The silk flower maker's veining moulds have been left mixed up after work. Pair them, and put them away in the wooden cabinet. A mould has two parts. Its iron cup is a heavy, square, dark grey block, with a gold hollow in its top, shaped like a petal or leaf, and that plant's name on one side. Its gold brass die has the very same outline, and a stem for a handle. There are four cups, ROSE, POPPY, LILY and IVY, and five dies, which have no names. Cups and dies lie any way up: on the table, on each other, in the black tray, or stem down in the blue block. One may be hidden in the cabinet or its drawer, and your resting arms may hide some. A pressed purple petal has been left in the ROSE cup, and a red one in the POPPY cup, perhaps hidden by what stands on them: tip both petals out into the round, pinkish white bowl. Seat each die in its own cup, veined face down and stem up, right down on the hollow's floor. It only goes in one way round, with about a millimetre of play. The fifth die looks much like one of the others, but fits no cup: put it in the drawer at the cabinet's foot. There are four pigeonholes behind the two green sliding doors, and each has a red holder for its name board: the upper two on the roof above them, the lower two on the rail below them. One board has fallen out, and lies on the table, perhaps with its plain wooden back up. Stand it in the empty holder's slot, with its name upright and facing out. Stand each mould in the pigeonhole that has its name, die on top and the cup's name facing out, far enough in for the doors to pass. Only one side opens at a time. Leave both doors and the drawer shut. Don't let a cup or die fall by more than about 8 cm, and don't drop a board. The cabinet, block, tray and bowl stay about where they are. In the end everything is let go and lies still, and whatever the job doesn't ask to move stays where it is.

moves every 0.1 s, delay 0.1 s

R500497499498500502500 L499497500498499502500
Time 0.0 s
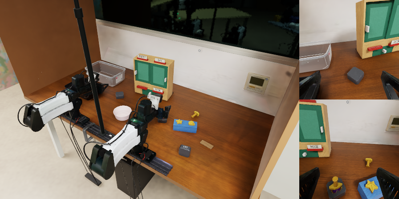C535 R518679497557509582582494443092 L419681564564512576576507435093

R500494498495500503500 L497494501495499504500
R501484497491501505500 L495484501491498507500
R501466497491501505500 L495467501491498507500
R503455497490501506500 L494458503490497508500
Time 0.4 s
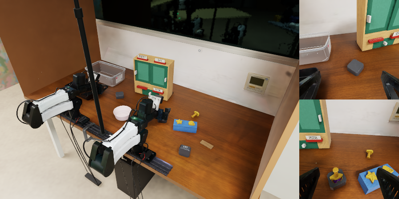C535 R517683496556524580583494444092 L419683564562526574576507435093

R504454498488502507500 L494458505488497509500
R506455499486502508500 L495459507487496510500
R507455501486501508500 L496459509487496510500
R508456503487501508500 L496460511487496510500
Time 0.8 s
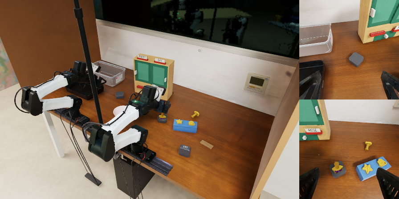C535 R517675495551548571583494444092 L417674564554549568576505436093

R509458504487501509500 L496462512487496510500
R511460506487501509500 L497464514487496509500
R512462507487501509500 L498465514487496509500
R512464508487501509500 L498467515487496509500
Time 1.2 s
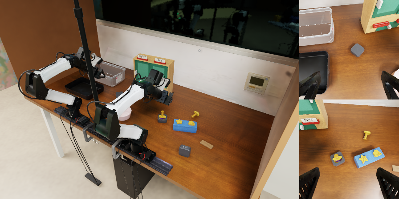C535 R519667494543571557583495444092 L415666566542571556578503438093

R512466509488501510500 L499469516487496509500
R514468510488501510500 L498472518486496509500
R515472510488501511500 L498474518486496509500
R514474510491500509500 L499476518489496507500
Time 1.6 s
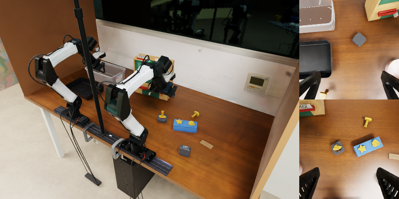C535 R521660495527590535582497443092 L414660571526589536580501440093

R513478510492500508500 L500480516490497506500
R510482509495500506500 L499485513493497504500
R510484509497500504500 L499487511495497503500
R507487506 L499490508498498501500
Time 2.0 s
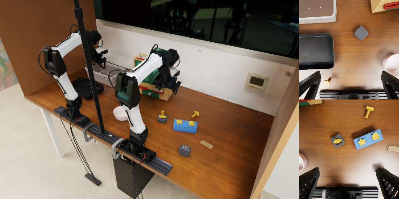C535 R523657497518595524582499443092 L414657574518595525581500442093

R506488506 L500491506
R505490504503500498500 L499492504
R505490504503500498500 L499492504
R504491504503500498500 L499492504
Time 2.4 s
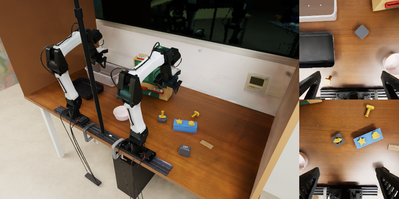C535 R524657497516596523582500443092 L414656575517596524582500442093

R505491504503500498500 L499493504
R504493503 L499495502
R502495502 L499497501
R501498501
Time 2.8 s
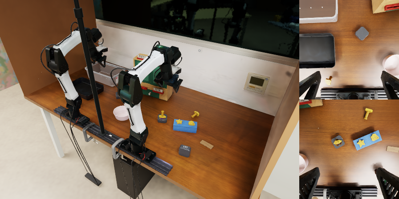C535 R525655498518595525582500443092 L414655575518595525582500443093

hold
hold
hold
R507508499 L508506499500500501495
R513516497500501500500 L516511499500501501495
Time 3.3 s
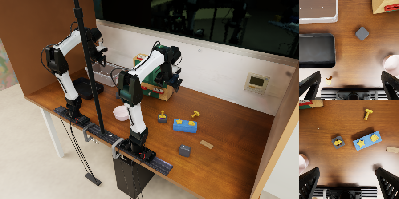C535 R525654498518595526582500443092 L414654575518595525582500443092

R519528494498501501495 L527520498500500500489
R519539490496501503495 L533528496500499500491
R517537490496500504500 L529530494
R516539490496500504500 L528530494501496500491
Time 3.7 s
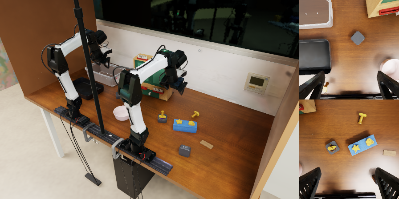C535 R535661497521594526580499440088 L424660575520594527580500441080

R518539491496500504500 L530530494504496498491
R518541490496500504500 L531531492504495497495
R519542489496500504493 L529529491505495497491
R518543489496500504493 L529528491506494497491
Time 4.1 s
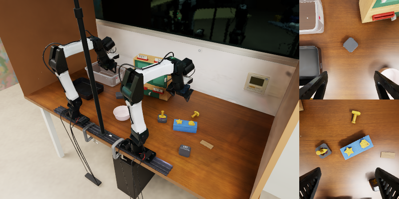C535 R542670495521594525578499438086 L434667575523592532581500441070

R517542489497500504500 L529528491506494497495
R516543489497500505500 L528529491506494497490
R516544489497501505500 L529532492506494497491
R515544490497501505500 L528535492506494498500
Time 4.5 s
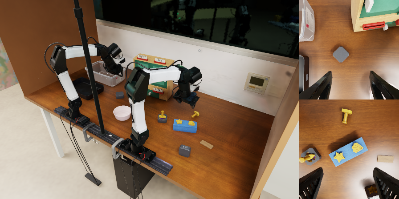C535 R553682492522595524577499436081 L448675573529586541582499443055

R511543492496501505500 L527535492506494499491
R507541493496501505500 L527534492506494499491
R506540493496501505500 L527533493506495499495
R502536493497501505500 L526534493507495498490
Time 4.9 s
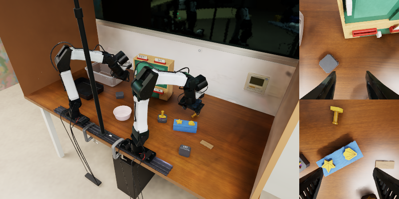C535 R560692491521595522576499434081 L460684571532581548584499445046

R498533494497501504500 L526534493508495498490
R496529496497501504500 L525535492508495499495
R493523496497501504500 L525535493508495499500
R491518495497501504500 L524535494508494498500
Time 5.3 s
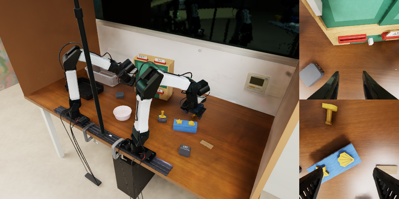C535 R562697491521595521575499434081 L471691570536575555585499447037

R491514494497501504500 L523534494509495498500
R491512495498501503500 L523534495510495498500
R491512495498501503500 L522534496510495498500
R491512495497501503500 L519532497510495498500
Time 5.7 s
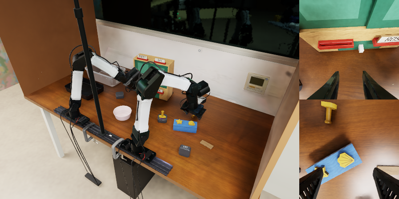C535 R561699491519596521575499434081 L484702569539566564586498450037

R493509496498501503500 L509521498507496499500
R496505498 L508515499507496499500
R497504499 L511510501508496497500
R498503499 L513513499508497497500
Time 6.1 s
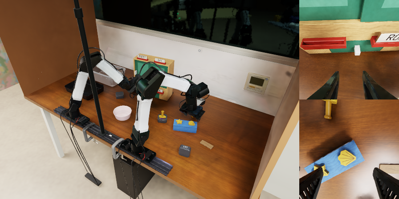C535 R560701490518596520575500434081 L488707570538561570588500452037

R499502499 L510511498507498498500
L508507500505498499500
L507504502504499499500
L507503502503499499500
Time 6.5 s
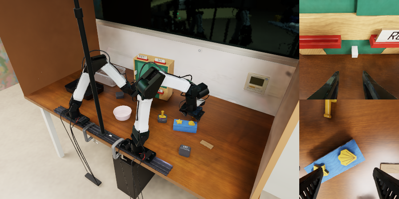C535 R560701490517597520575500433081 L491711571538556573589500454037

L506504502
L506505503
L506505504
L504504503
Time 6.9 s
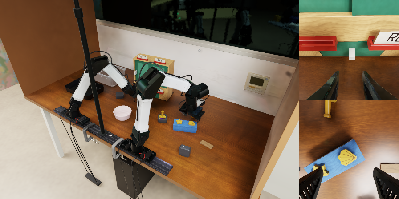C535 R560701490517597520575500433081 L493713572538556574589500455037

L502502502
hold
hold
hold
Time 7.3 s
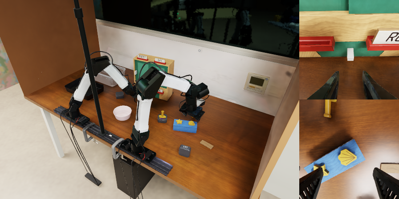C535 R560702490517597520575500433081 L494713572538555574589500454037

hold
hold
hold
hold
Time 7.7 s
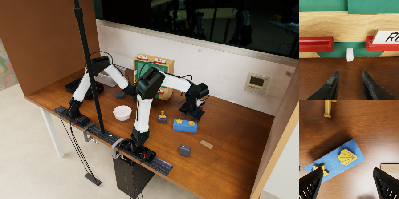C535 R560702490517597520575500433081 L494714572538555574589500454037

hold
hold
L504500507
L507500513
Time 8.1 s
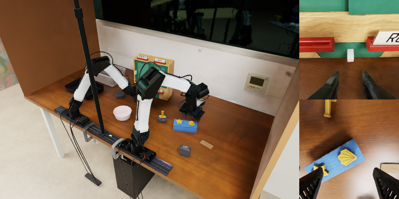C535 R560702490517597520575500433081 L494713573538554575589500455037

L506500513
L506503511
L507505507
L508506506
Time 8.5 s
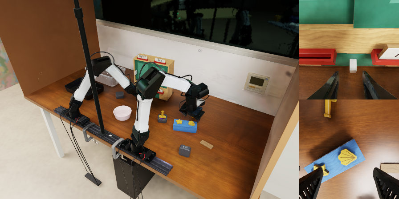C535 R560702490517597520575500433081 L495713578536553576590501457037

L506505504
L506505503
L506505503
L507506503
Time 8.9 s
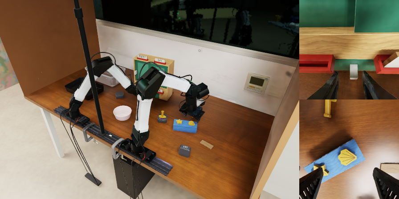C535 R560702490517597520575500433081 L496715580536553576590501457037

L507507504
L506505502
L504504500
L504502498
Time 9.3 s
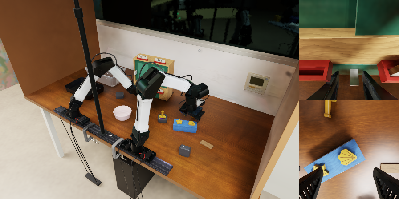C535 R560702490517597520575500433081 L497716582536554576590502457037

L504501497
L504502497
L503502497
L503502497
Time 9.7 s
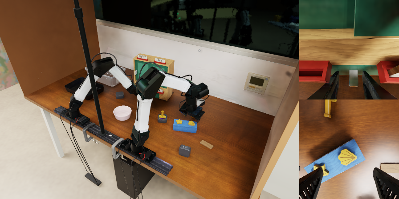C535 R560702490517597520575500433081 L498716582537554576590501456037

L502501498
hold
hold
hold
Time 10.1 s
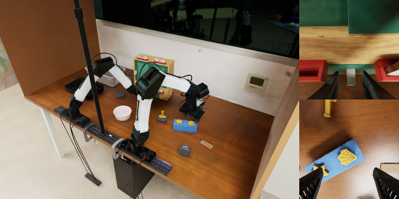C535 R560702490517597520575500433081 L498717581538555575589500455037

L500500500501500500464
L500500500501500500464
L496500490501500500488
L493501480501500500489
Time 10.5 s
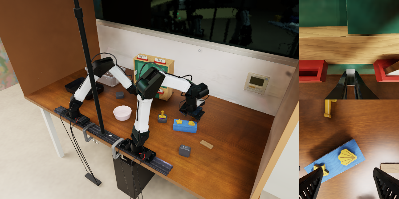C535 R560702490517597520575500433081 L498717581538555575589500454012

L487501473500500500489
L482501465
L481501463
L483501466
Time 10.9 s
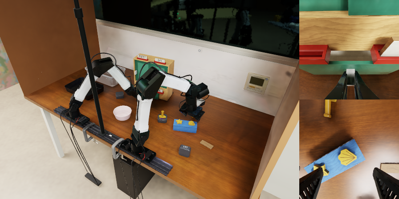C535 R560702490517597520575500433081 L496717576538553575589500455012

L485501470
L488501477
L489501479
L490501480
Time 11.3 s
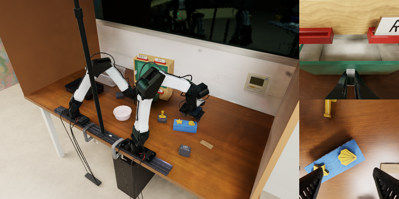C535 R560702490517597520575500433081 L493717571538553576589500455012

L489501479
L490501479
L490501480
L490501480
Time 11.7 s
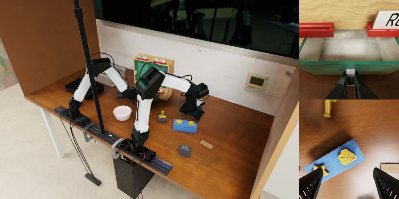C535 R560702490517597520575500433081 L492717568538553576589500455012

L490501480
L491501483
L492501485
L493501487
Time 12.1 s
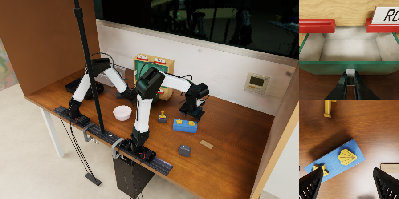C535 R560702490517597520575500433081 L491717566538553576590500455012

L493501487
L493501487
L493501487
L495501491
L498501495
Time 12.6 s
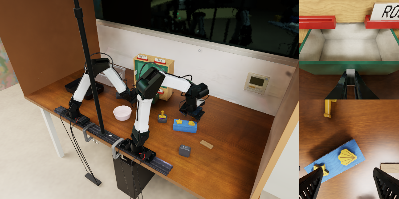C535 R560702490517597520575500433081 L489717564538553576589500455012

L498500497
L499500497
L499500498
L499499498
L499500497
L499500498
L499499498
L499500498
L499500498
L499500498
R499508503 L499500497499501501523
R499517506500499500500 L499500497499501501523
R499524506 L500499498499501500517
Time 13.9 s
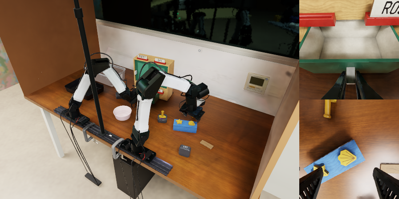C535 R561702491518596520575500433081 L489718563538555575589502454025

R494530503498499502500 L503493504501499497500
R491524501498499503500 L502492505501498497500
R492520502498499503500 L500488502501498498500
R494518503 L499486500
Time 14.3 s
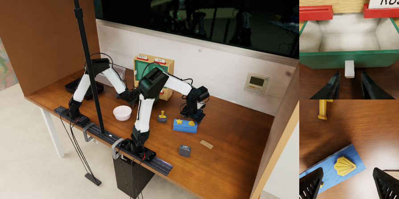C535 R562708491519596520575499434081 L489718561538556574588501453033

R494519503 L498486498
R492516502 L498490497
R491512501 L497492497
R491509501 L496492497
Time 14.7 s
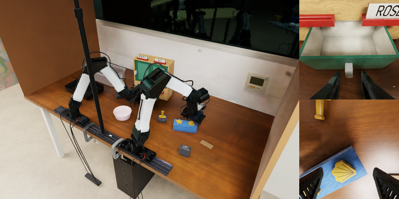C535 R563711492518596520575499434081 L489715561539556573589499454033

R491509501 L495492497
R491509501 L495492496
R493506501 L495494497
R497503500 L495497499
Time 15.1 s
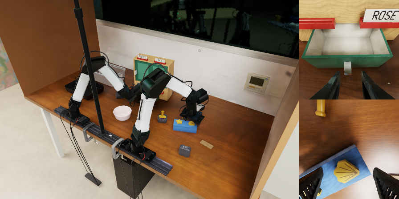C535 R561712492517597519575500434081 L488712559539555573588499453033

R499502500 L496499501
L495500501502499501500
L496501501502499501500
L496500501
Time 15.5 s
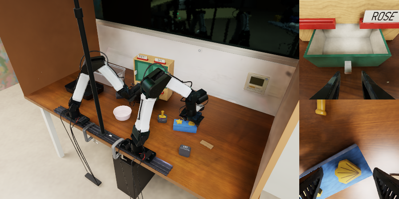C535 R561713492517597519575500434081 L488712559539555573589499454033

L499499501
hold
hold
hold
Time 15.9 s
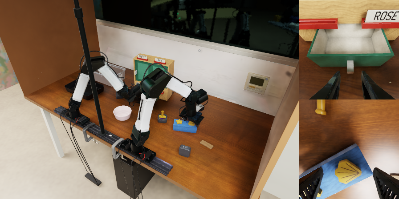C535 R561713492517597519575500434081 L487711559538555575589500454033

hold
hold
hold
R500500500500500500460 L491500499
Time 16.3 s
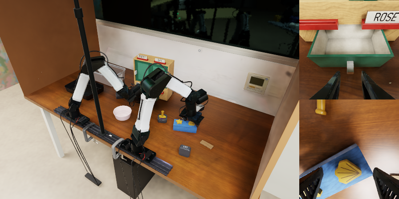C535 R561713492517597519575500434081 L487711559538554575589500455034

R500500500500500500460 L482499498
R500500500500500500460 L470495501
R500500500500500500460 L466490506500499500500
R500500500500500500461 L468490509
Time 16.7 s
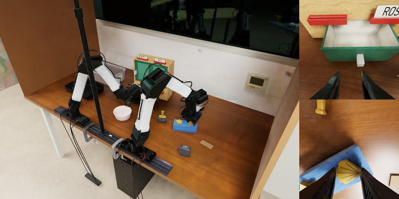C535 R561713492517597519575500434040 L480711558538554575589501454034

R500500500500500500461 L467492514
R500500500500500500461 L464493517498499501500
L463494518497500502500
L465494519496501501500
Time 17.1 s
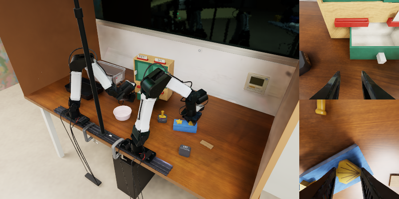C535 R561713492517597519575500434040 L467708562536554576590501456034

L466495520495502502500
L468496520494502502500
R503494502 L470496522496503501500
R507487504 L470498523497504501500
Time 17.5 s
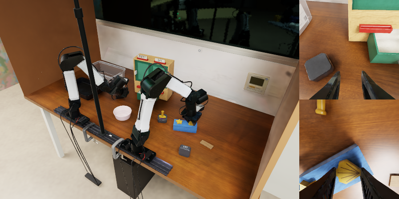C535 R561713492517597519575500434040 L455704570535556576591499459034

R510481506 L471499524499505501500
R512473508 L475497525500506501500
R512466508503500496490 L477496527501507502500
R512463508503500495490 L480497527501507502500
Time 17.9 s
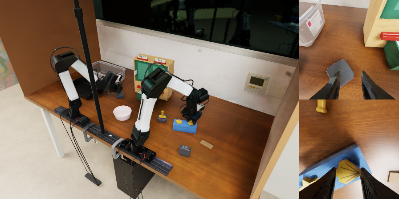C535 R560711492513598516575501434040 L444701579534554577592499460034

R511455507504500495490 L483497528500507502500
R511447507504500494490 L485497530499507502500
R501452519505499491490 L492497526499507501500
R491458529506497488490 L501494522500507500500
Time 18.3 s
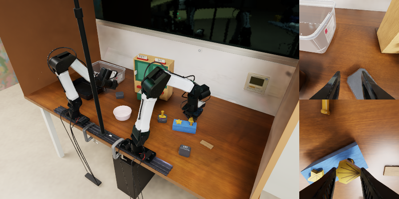C535 R560705492511598514575501434040 L434701590532555577592502461034

R488465531506497489490 L508493517500507499500
R484472531506498490490 L509495512499506498500
R481479528505499492490 L508497508499504498500
R477481531505499492490 L508498507499503498500
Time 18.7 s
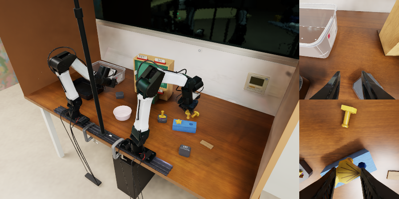C535 R555699503518597519579497439040 L434699593535554576590502457034

R486481521505500493490 L507498507
R486479521506501493490 L507498507
R484479524506500492490 L507497507
R479478530507499492490 L505497506
